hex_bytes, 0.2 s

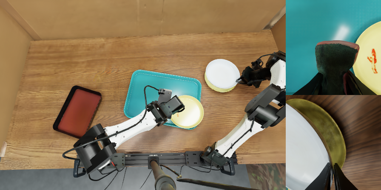R 485 824 363, -30 94 18, 78 35 -52, 3. L 65 800 220, 10 87 47, 97 1 -23, 30. Camera 891, -4 94 33, 100 4 0

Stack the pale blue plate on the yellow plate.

80A86B8A87F47F3803FFF800800800800800800B78
